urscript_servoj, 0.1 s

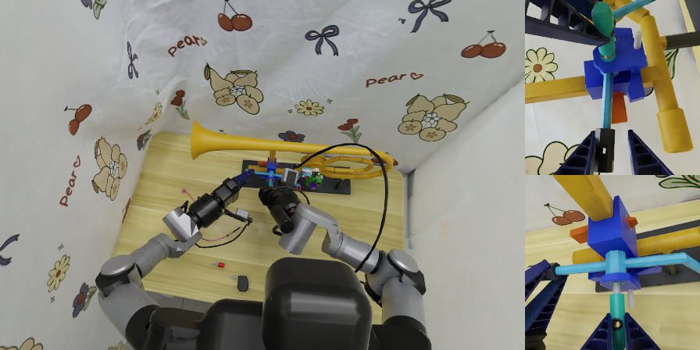R joints -53 -23 52 -103 -13 73 -8, 480 47 181, 71 28 -65, 1 -92 -39, 12. L joints -34 48 -55 -73 -146 32 -13, 525 115 181, 70 -71 -5, 3 10 -99, 28. Camera 20 56 1292, 41 2 -91, 7 -100 1
servoj([-0.9187, -0.4046, 0.9011, -1.8064, -0.2271, 1.2793, -0.1332]) # right
rq_move(226) # right
servoj([-0.5857, 0.8413, -0.9562, -1.2710, -2.5410, 0.5565, -0.2296]) # left
rq_move(187) # left

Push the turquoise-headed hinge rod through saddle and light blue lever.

servoj([-0.9272, -0.4051, 0.8955, -1.7843, -0.2369, 1.2627, -0.1429]) # right
rq_move(255) # right
rq_move(185) # left
